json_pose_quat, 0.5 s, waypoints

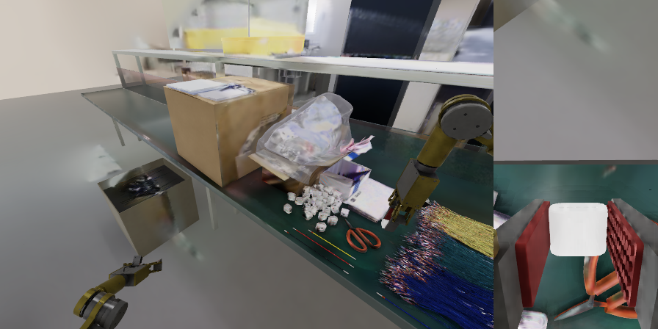R 475 -430 58, 4 4 -100, -92 40 -2, 28. L 569 423 -274, 74 1 -67, 2 -100 1, 83. Base. Camera 52 -2 533, 85 0 -53, 0 -100 -1
{"right": {"position": [0.475, -0.430, 0.058], "rotation": [0.027, -0.548, 0.836, 0.009], "gripper": 0.028}, "left": {"position": [0.569, 0.423, -0.274], "rotation": [0.002, 0.913, 0.012, 0.408], "gripper": 0.083}, "base": [0.000, 0.000, 0.000]}

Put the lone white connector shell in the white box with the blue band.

{"right": {"position": [0.475, -0.431, 0.095], "rotation": [0.102, -0.448, 0.888, 0.025], "gripper": 0.020}, "left": {"position": [0.568, 0.423, -0.274]}, "base": [0.000, 0.000, -0.001]}
